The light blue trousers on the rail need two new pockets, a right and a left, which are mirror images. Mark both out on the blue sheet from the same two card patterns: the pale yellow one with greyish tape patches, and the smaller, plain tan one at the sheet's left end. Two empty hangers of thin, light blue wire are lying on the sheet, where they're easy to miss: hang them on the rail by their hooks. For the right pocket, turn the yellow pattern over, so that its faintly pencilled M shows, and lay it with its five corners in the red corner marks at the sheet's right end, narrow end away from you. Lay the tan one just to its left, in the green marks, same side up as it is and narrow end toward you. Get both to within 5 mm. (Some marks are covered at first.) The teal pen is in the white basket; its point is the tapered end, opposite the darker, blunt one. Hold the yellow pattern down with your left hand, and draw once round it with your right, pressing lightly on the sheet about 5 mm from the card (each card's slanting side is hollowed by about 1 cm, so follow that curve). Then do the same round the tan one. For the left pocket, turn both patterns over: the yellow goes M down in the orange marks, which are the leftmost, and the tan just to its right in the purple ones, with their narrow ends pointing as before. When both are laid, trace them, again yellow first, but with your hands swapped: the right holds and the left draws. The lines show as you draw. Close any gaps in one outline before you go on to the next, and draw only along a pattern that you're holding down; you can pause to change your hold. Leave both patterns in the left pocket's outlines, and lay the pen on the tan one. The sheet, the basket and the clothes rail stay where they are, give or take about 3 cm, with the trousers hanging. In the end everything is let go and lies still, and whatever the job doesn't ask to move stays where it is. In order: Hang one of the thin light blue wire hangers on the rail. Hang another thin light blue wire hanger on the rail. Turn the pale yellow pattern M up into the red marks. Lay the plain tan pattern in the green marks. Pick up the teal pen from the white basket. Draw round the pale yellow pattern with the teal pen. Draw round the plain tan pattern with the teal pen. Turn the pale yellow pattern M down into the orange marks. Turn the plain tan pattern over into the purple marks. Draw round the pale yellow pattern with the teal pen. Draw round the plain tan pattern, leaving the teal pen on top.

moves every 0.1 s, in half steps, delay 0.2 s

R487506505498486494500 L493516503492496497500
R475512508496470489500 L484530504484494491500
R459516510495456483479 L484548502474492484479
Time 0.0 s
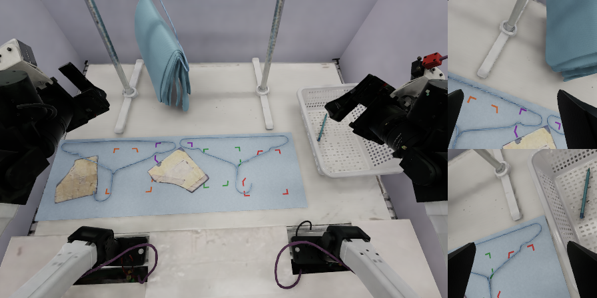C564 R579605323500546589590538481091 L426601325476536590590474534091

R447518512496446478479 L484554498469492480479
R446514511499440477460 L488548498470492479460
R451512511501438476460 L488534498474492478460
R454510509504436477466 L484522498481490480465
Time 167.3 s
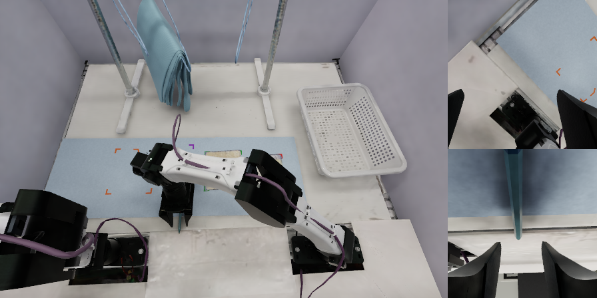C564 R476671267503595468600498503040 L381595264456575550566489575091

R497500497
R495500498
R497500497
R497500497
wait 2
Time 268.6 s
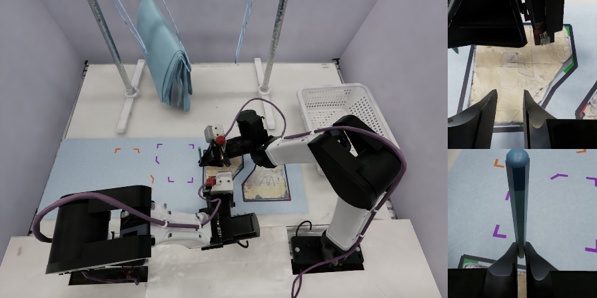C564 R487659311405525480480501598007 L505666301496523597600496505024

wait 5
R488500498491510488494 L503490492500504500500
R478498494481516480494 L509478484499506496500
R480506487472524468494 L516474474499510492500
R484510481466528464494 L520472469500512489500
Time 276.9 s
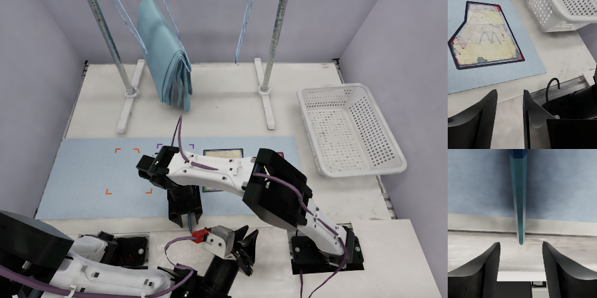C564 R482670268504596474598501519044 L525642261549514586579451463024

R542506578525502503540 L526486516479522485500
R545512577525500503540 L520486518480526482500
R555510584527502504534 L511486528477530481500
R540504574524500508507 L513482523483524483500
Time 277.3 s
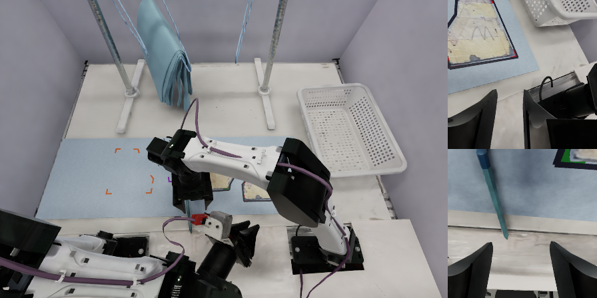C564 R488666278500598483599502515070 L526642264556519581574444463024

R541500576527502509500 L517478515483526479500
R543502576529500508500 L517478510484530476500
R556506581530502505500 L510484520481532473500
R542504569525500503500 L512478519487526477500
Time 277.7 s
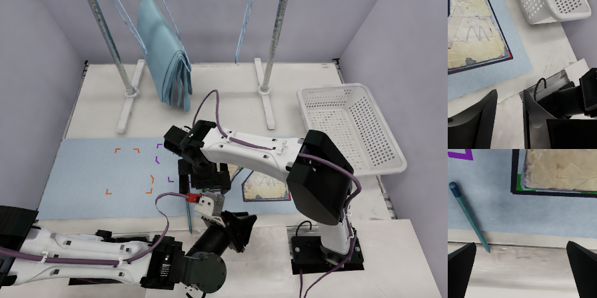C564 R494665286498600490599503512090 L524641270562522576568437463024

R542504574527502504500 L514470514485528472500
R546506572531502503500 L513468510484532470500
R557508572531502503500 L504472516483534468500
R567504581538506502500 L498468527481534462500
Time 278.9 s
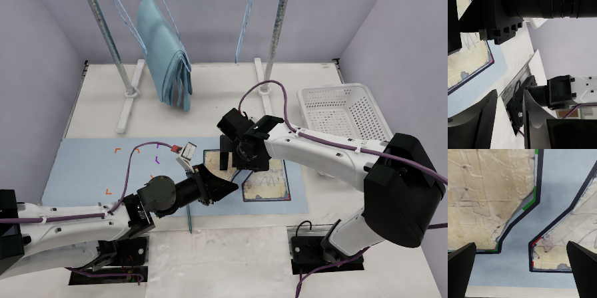C564 R521664309494596526600505501090 L515641289584517552535411472024

R588492575555512493500 L459438531482542460500
R576486573554512494500 L460438529485538463500
R567484570551510493500 L464442534491530467500
R562484564546510492500 L468444543496522474500
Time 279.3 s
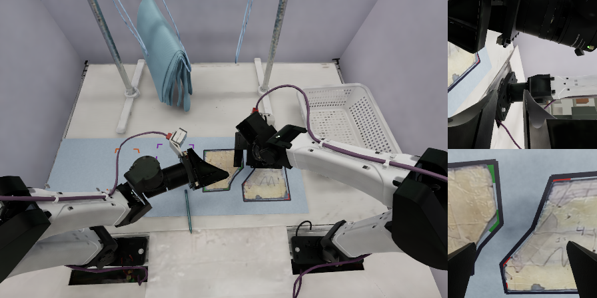C564 R533664315497589545600505497090 L508638297590510542519403482024

R543488554536508492500 L482446531505518479500
R539500538528508493500 L475444525505522479500
R537510528520506492500 L470448516503528480500
R541520516516506492500 L464454517501530480500
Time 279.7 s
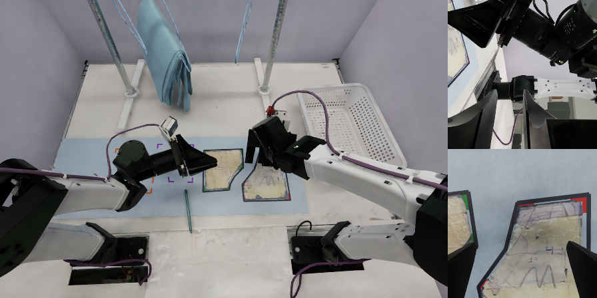C564 R541662320500581559600505494090 L501635304592505538509401491024

R540518514514506492500 L464456517502528482500
R525516520513506495500 L482460498505526485500
R516516524513504495500 L494466491509522490500
R510518524511504496500 L500472489512516493500
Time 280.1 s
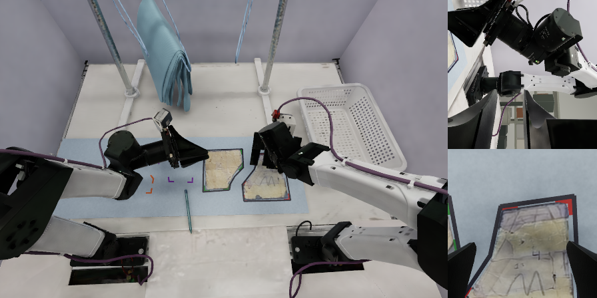C564 R546665319502579561600503492090 L495632308595500532502400496024

R511524522510502494500 L500476496513512495500
R512528519508502493500 L500478500513508495500
R511534517506502493500 L501478502513508495500
R511536517505502491500 L501482504511506496500
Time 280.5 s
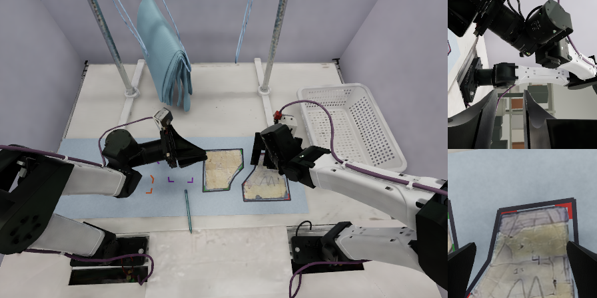C564 R546666320501577563599505491090 L495630307596498527499400497024

R513530516505502491500 L501490502507504497500
R513522516505502491500 L499496503
R513516516505504491500
R512516515505504491500 L499502503
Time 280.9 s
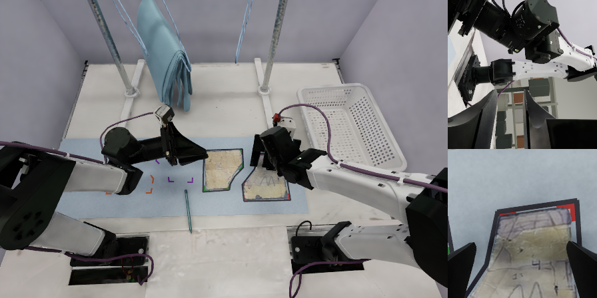C564 R546669320501577563600505492090 L496628307597495523497400492024

R514516514503504492500 L499502503
R512516515503504492500 L499504503
R511516511503502492500 L499502503
R509510507502502495500
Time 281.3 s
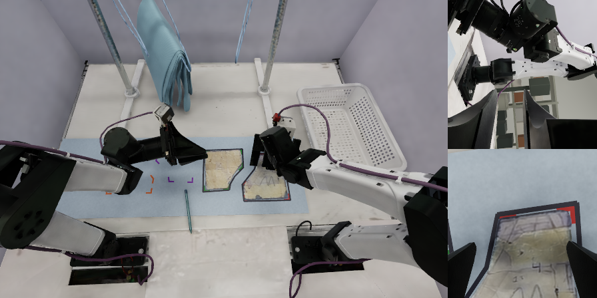C564 R546669321502577564599505491090 L495627306597494523496400491024

R504502505
R501498504
hold
hold
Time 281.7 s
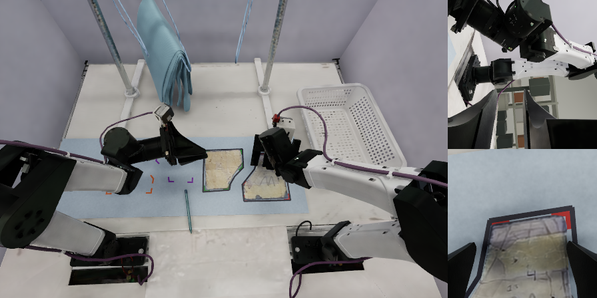C564 R548671322505576565599502490090 L495628307597495523497400491024

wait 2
R502502499
R504504500497502499500
R507506502
R509508501497504497500
R505504502
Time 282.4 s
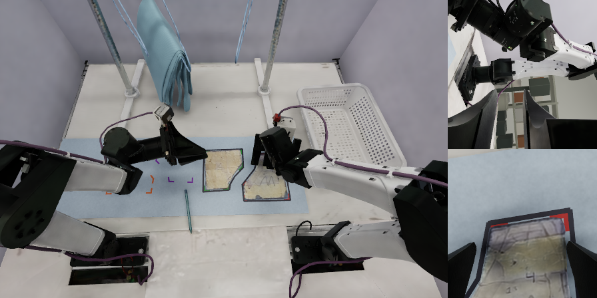C564 R548671323506576565599502489090 L495628307597495523497400492024

hold
hold
R499496503
R499496503
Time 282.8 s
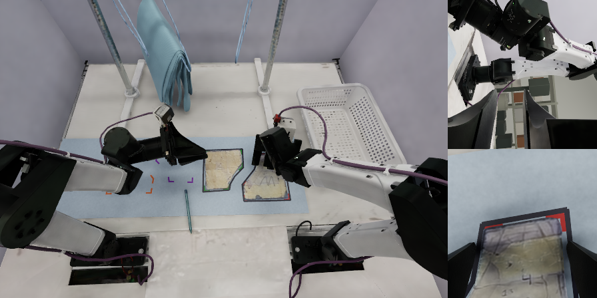C564 R549672322507577564599501488090 L495628307597495523497400492024

R499496503
R498496501
R498496501
R497496503
R495494504
R495494504
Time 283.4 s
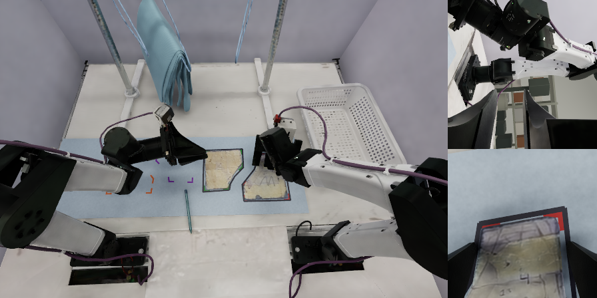C564 R550673322508577564599500488090 L495628307597495523497400492024

R497496503
hold
hold
R497500497
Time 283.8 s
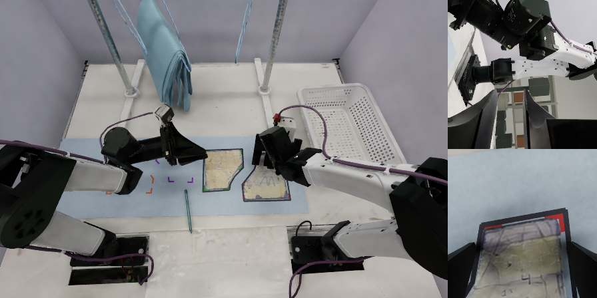C564 R550672323508577564599500488090 L495628307597495523497400492024

R496500495500498500500
R496502491
R496502489500496500500
R498502490
R498502490
R498502490
R498502490
R498504490
R498502490
R501504491
R504502494
R503500497
hold
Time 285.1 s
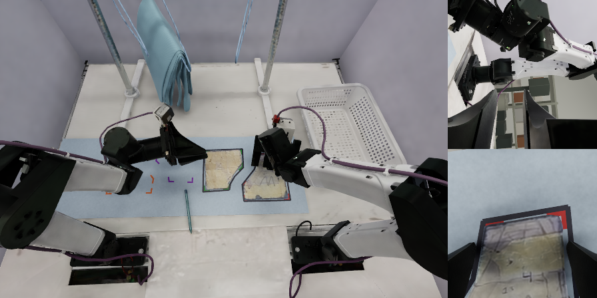C564 R549673322507577563599499489090 L495628307597495523497400492024

R499496503
hold
hold
hold
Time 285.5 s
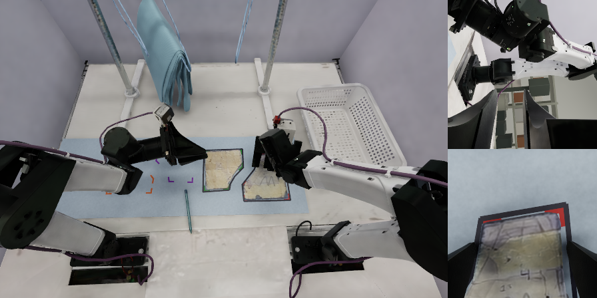C564 R549672321507577564599499489090 L495628307597495523497400492024

R500504500498500501500
R499506498
R501510497495500498500
R500514496
R500514496
R500514496
R500514496
R500514496
R500514496
R500512496
R501510497
R499504498
R499504498
R499504498499500503500
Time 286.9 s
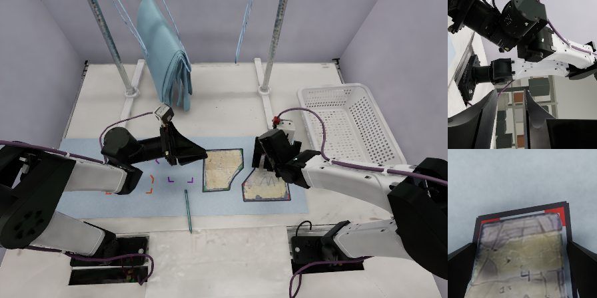C564 R550673321508577563599499489090 L495628307597495523497400492024

R499504498498500505500
R499504498
R499504498
R499504496
R499504498
hold
R501502497
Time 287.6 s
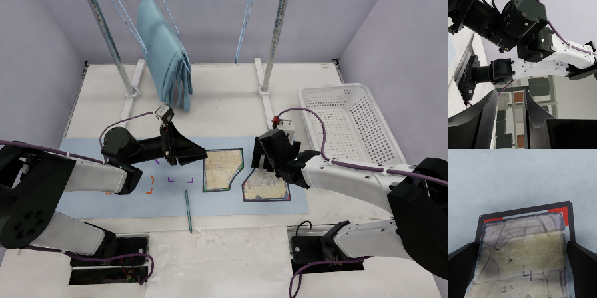C564 R549674321506578563599500490090 L495628307597495523497400492024

R501502497
R501504497
R501502497
R501502497499500498500
R501502497
hold
R501502497
R501502497
hold
R501504497
hold
R501502497
R503502497499498498500
R503502497499496496500
R503502497
R503502497
R503502497
R503502497
R503504497
R503502497
R503502497
R503502497
R503502497499496496500
R503504497498494494500
R503502497498494494500
R503502497499494496500
R503504497499494496500
R503502497499496496500
R505504496
R505502496
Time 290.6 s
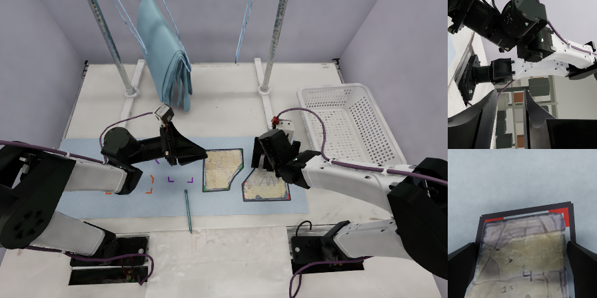C564 R549674321506577563600500491090 L495628307597495523497400492024

R505504496
R505504496
R505504496
R505504496
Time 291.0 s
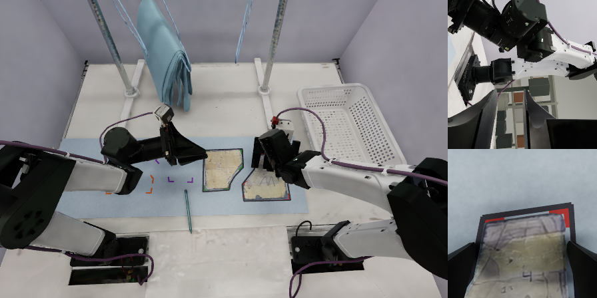C564 R549674321505577563600500492090 L495628307597495523497400492024

R504504494
R505504496
R504504494
R505504496
R505502496
R505502496
R505504496
R505502496
R505502496
R505502496
R505502496
R503502497
R503502497
R505502496499500496460
R503502497499500498460
R504502499499500498460
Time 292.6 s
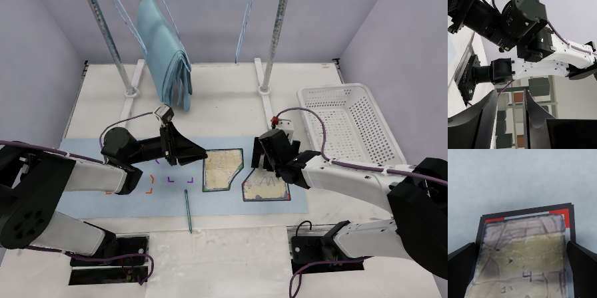C564 R549674321505577563600500492088 L495628307597495523497400492024

R502500499499500498460
R502500499499500498460
hold
hold
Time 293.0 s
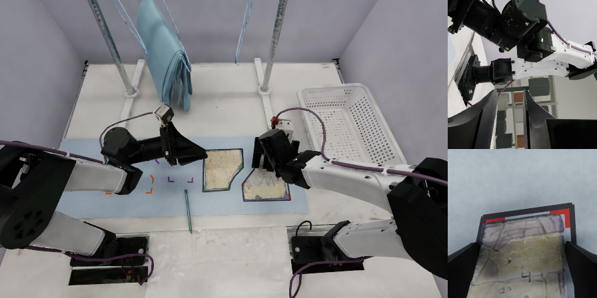C564 R549674321505577563600500492086 L495628307597495523497400492024

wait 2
R497486503503500503490
R493472509509500505490
R497448503503500503490
R502422499499500498490
R498426505
R484430524509502507490
R474442538519504514490
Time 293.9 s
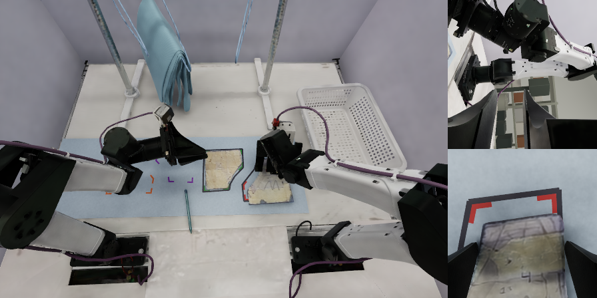C564 R551673317508581559600494494086 L495628307597495523497400492024

R469448542522504517490
R464446551527504519490
R462444556528504521490
R461446554528504521490
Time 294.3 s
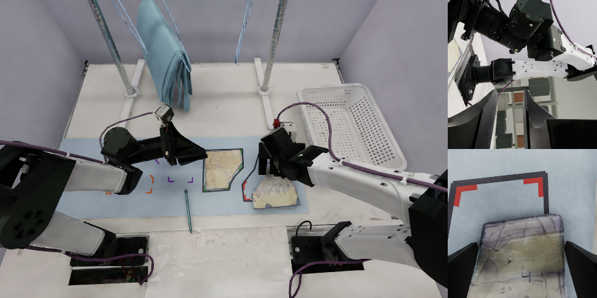C564 R554671313513584552599488495086 L495628307597495523497400492024

R465454548524504518490
R475472536518504512490
R486490519510504509490
R493498509504502505490
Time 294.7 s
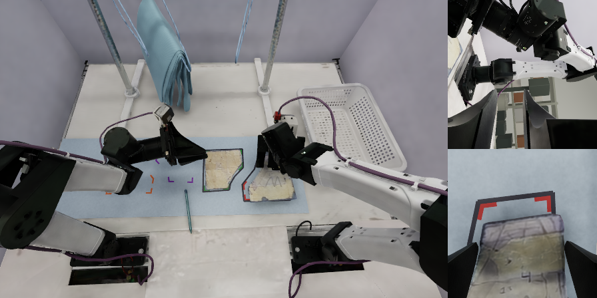C564 R551665319508580560600495494086 L495628307597495523497400492024

R497502503
R499504498
R501506497
R500506496
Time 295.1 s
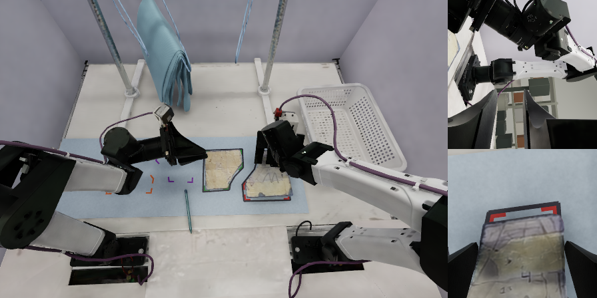C564 R549663321506578563600498493086 L495628307597495523497400492024

R500506496
R500506496
R500506496
R500506496
R503506497
R501506497
R500506496
R501506497
R501504497
R501504497
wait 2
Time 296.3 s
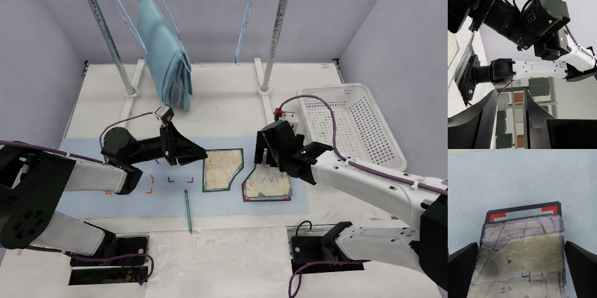C564 R549664321506578563600498492086 L495628307597495523497400492024

R487484499502498516490 L503500503
R470466499504494533490 L506500504
R446450500504490548490 L509500505500500500540
R426434499508488557490 L510500509500498500540
R434446501506490547490 L508500510500498500540
R432446503507490549490 L511500511500500500530
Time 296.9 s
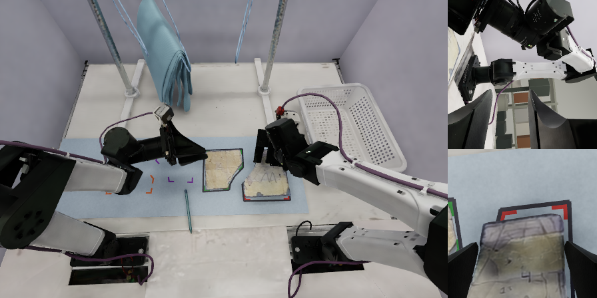C564 R546661321496578562599509495086 L495628307597495524497400492047

R434442507509490555490 L514500507500502500525
R429434511514490563490 L516498509500502500513
R428430513516490569490 L519498510
R431442506515488570490 L520496512
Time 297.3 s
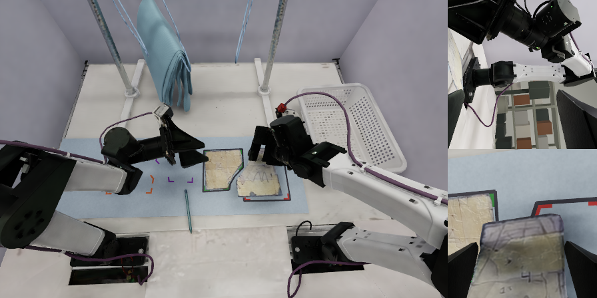C564 R538657320478576561596529498086 L495628307597495525497400492090

R434452496510486569490 L518496512
R438452490510484569490 L518498512
R439442488511482571490 L517498510
R445430481512480573490 L519500510
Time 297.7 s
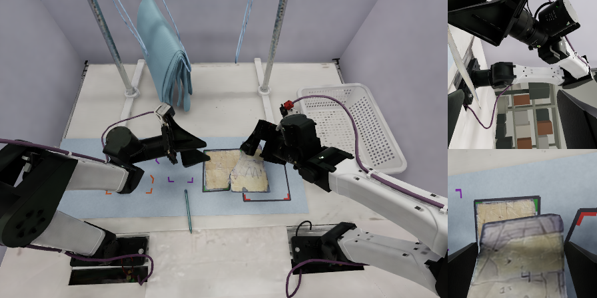C564 R530652321458565563584554501086 L496627308597494525496400492091

R451422479512480573490 L519500510
R459414471512478573490 L520500512
R463406467512476573490 L520502512
R473396464512474573490 L518502512
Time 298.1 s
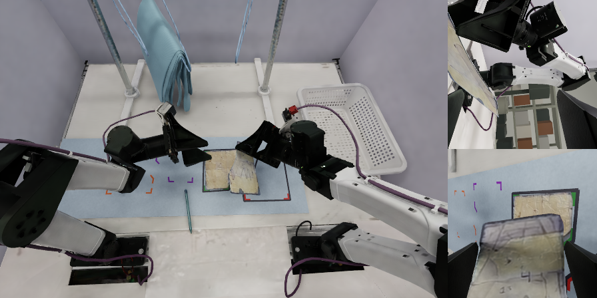C564 R525650319440553561568573503086 L497627308597494525496400491091

R482388460511474571490 L520504512
R490380452509472572490 L520502512498500501500
R498378445508470570490 L520502512
R504402449505474561490 L520502512
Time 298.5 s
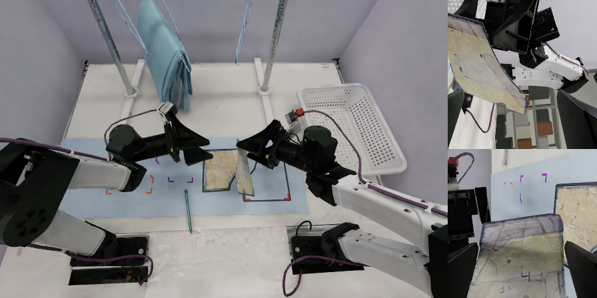C564 R522640316423530556539592506086 L499626309597494525496400491091

R506428457504478552490 L520500513
R492452462503482535490 L536500520498500501500
R479470468504486522490 L548500524496498501500
R478474472508490514490 L557500520496500501500
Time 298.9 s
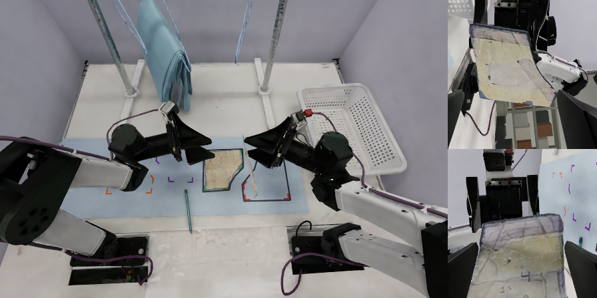C564 R523630313415510551515599506086 L500627310597494525496400491091

R485478478510492509490 L555500515498502501500
R494488485507496506490 L547502511
R499494487 L534504510
R499496487 L529502512
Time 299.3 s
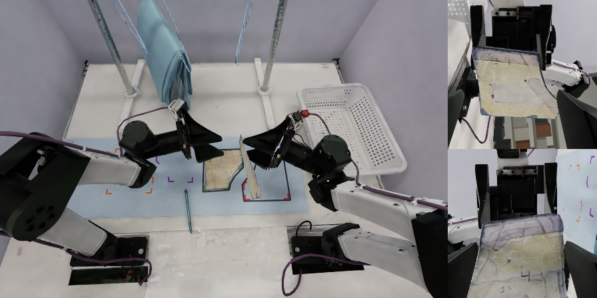C564 R520627311412502547506600507086 L506626311597493524495400492091

R499496487 L529502512
R500496489 L531500513
R499496492 L532502511
R500496494 L532504509
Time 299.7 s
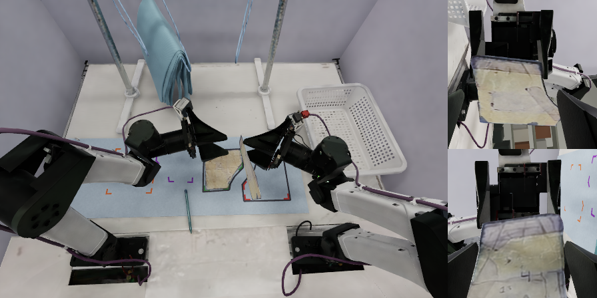C564 R520627310412501547505600507086 L509625312597493525495400492091

R499496496 L530504510
L524504508
L520504507
L516502507
